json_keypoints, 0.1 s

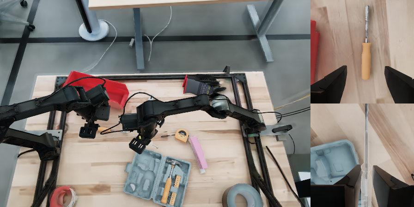R -17 35 75, -16 9 -98, 74 -64 -18, 11. L 80 228 137, 3 -20 -98, -97 24 -8, 47. Camera -323 53 1052, 44 -7 -89, -14 -99 1
{"right": {"points": [2.6, 24.2, 192.7, -28.4, 45.5, 77.7, -5.1, 25.4, 71.9]}, "left": {"points": [76.2, 251.9, 254.3, 47.2, 235.9, 134.3, 111.9, 220.1, 139.3]}}

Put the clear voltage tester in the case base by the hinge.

{"right": {"points": [-25.1, 23.8, 188.7, -45.4, 40.7, 71.2, -32.6, 25.5, 68.5]}, "left": {"points": [76.3, 251.9, 254.2, 47.1, 236.0, 134.1, 112.2, 220.2, 139.2]}}
